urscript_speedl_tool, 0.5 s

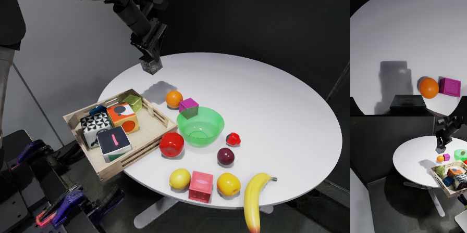R -86 271 640, 42 77 48, 74 3 -68, 50. Camera 484, 0 65 76, 100 0 0

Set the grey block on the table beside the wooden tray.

speedl(in_tool([-0.028, -0.039, 0.121, 0.09, -0.18, -0.21]), a=5)
rq_move(106)
